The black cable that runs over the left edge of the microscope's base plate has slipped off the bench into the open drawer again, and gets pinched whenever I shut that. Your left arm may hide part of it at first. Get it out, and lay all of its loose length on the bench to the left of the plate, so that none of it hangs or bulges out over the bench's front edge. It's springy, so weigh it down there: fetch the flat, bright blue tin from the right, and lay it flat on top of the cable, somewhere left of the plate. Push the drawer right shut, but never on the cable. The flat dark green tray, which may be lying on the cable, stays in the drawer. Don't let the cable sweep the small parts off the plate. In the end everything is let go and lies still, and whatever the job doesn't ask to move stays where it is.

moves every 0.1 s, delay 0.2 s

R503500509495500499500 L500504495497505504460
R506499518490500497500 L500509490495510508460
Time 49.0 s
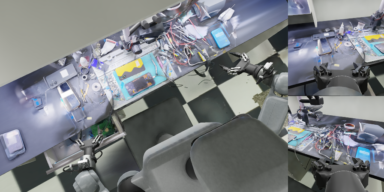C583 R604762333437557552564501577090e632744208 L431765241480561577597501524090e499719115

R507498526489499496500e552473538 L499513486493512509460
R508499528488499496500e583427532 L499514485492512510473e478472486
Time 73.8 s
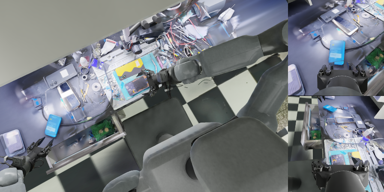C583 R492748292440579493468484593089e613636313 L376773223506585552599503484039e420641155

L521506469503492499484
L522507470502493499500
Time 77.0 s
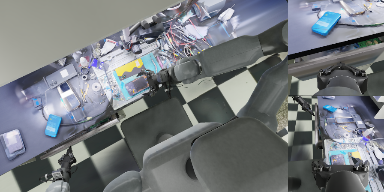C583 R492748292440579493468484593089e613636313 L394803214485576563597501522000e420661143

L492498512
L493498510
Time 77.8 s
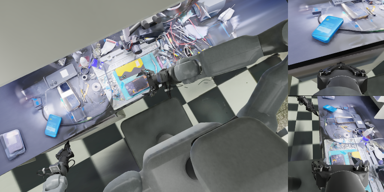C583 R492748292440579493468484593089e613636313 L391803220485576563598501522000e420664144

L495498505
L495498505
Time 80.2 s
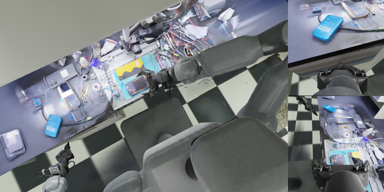C583 R492748292440579493468484593089e613636313 L392802217485577562598501522004e421661143

L510463483499500500531
L507468488499500500519
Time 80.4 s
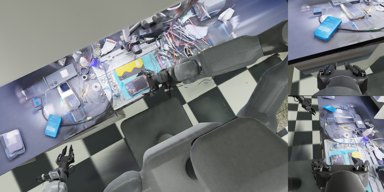C583 R492748292440579493468484593089e613636313 L394797212486577562598500522035e423655141

L507477492499501499509e510476500
L505489496e503487503
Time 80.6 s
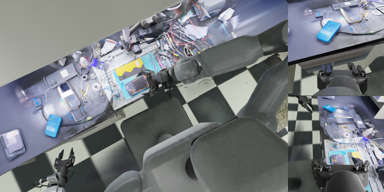C583 R492748292440579493468484593089e613636313 L395789209485577562597501522054e427648139

L502497498
hold
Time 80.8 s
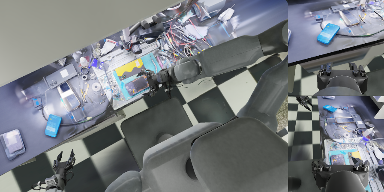C583 R492748292440579493468484593089e613636313 L396785208486578561598500522059e429644139

hold
hold
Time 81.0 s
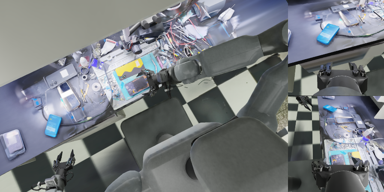C583 R492748292440579493468484593089e613636313 L397785208486578561598500522059e429643139

L500501498
hold
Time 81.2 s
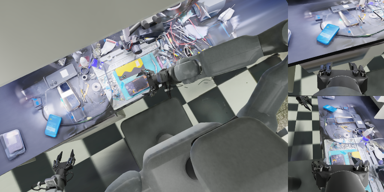C583 R492748292440579493468484593089e613636313 L397785208486578561598500522059e429643139

hold
hold
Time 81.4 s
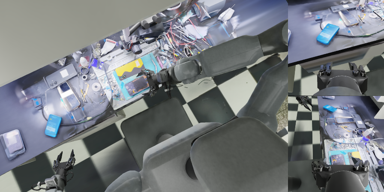C583 R492748292440579493468484593089e613636313 L397785208486578561598500522059e429643139

hold
hold
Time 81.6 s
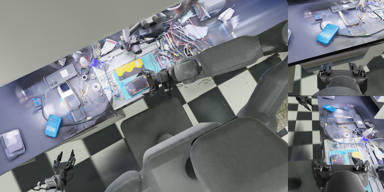C583 R492748292440579493468484593089e613636313 L397785208486578561598500522059e429643139

hold
hold
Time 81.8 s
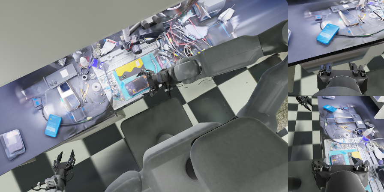C583 R492748292440579493468484593089e613636313 L397785208486578561598500522059e429643139

hold
hold
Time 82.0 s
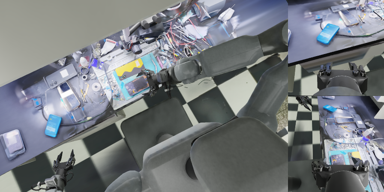C583 R492748292440579493468484593089e613636313 L397785208486578561598500522059e429643139

hold
hold
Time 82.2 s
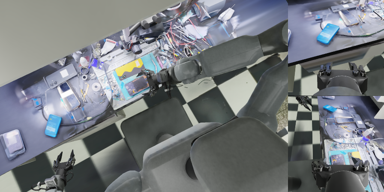C583 R492748292440579493468484593089e613636313 L397785208486578561598500522059e429643139

done
